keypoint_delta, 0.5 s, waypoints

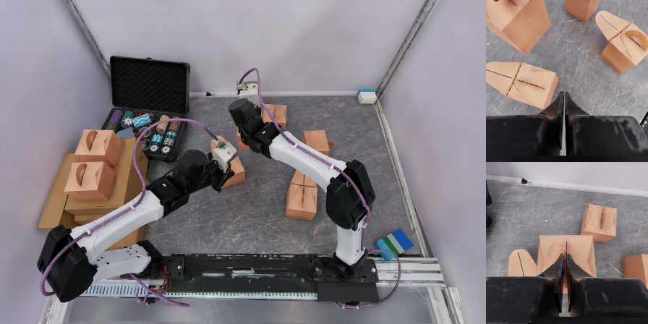R 4 727 584, -3 44 90, 100 -6 7, 4. L -53 763 399, 68 45 57, 64 0 -77, 0. Camera 952, -2 87 50, 100 2 0

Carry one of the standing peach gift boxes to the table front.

R527502425512489506503491504 L500500500500500500500500500
